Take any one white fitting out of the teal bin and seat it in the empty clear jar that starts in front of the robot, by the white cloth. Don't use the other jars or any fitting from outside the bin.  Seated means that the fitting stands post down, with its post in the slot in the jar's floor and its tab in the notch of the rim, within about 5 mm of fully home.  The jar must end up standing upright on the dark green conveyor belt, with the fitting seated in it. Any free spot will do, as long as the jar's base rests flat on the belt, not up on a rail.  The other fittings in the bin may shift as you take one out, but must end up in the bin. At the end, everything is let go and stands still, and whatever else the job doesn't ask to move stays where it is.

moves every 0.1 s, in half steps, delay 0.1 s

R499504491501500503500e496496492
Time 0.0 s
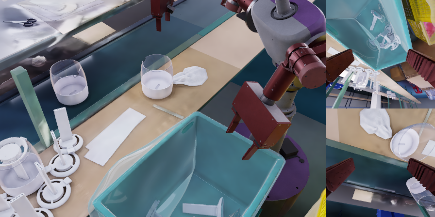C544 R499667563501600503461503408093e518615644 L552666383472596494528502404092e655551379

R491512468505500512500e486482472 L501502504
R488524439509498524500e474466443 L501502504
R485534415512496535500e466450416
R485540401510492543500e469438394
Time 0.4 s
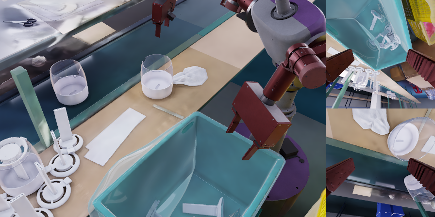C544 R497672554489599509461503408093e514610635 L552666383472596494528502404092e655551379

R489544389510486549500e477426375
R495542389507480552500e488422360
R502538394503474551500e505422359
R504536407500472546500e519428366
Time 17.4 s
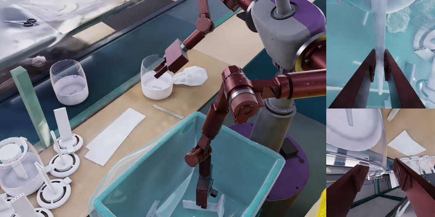C544 R491700512429569487506488401041e533569567 L544796403507596474473476407011e551633414

R498502499500500500460
R498502499500500500460
R500500500500500500481
R500500500500500500494
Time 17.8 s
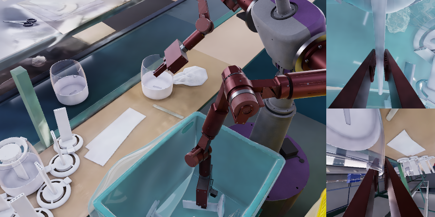C544 R490700512429569487507489401007e532570567 L544796403507596474473476407011e551633414

R500500500500500500494
R500500500500500500494
R500488500
R500476500
R498476499e503492524
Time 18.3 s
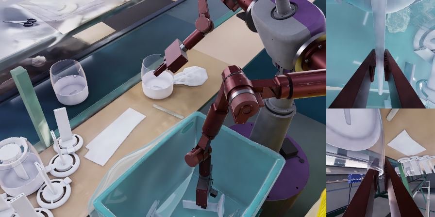C544 R490699512429570487506488401007e533569568 L544796403507596474473476407011e551633414

R498474499e503490524
R500472500
R500470500
R498470499
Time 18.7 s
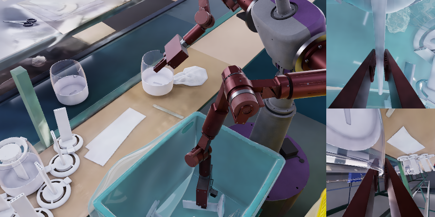C544 R490694512429570488506489401007e534566572 L544796403507596474473476407011e551633414

R498482499
R500494500
hold
hold
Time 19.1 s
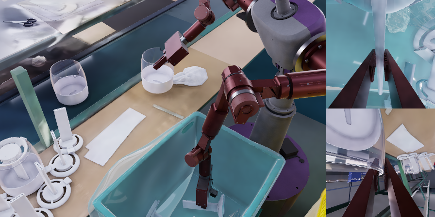C544 R490691512429570487506488401007e536565575 L544796403507596474473476407011e551633414

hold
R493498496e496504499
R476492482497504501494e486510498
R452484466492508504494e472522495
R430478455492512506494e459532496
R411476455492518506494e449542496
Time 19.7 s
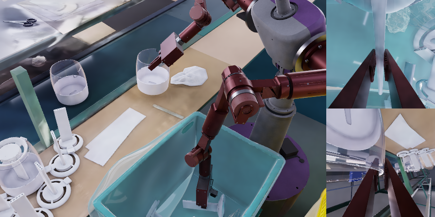C544 R482688507427567488503486401004e532568575 L544796403507596474473476407011e551633414

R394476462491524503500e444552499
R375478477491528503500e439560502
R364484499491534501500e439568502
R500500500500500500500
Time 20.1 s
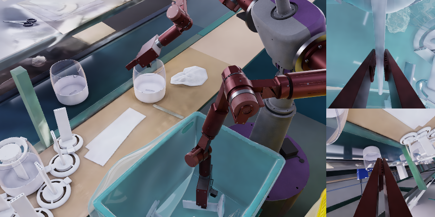C544 R458682500423564498485479403000e521578574 L544796403507596474473476407011e551633414

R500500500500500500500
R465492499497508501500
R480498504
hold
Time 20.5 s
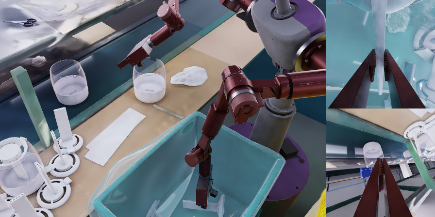C544 R454681501422563500482478404000e518581575 L544796403507596474473476407011e551633414

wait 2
R501500498500500500540
R501500498500500500540
R500500500500500500527
R500500500500500500505
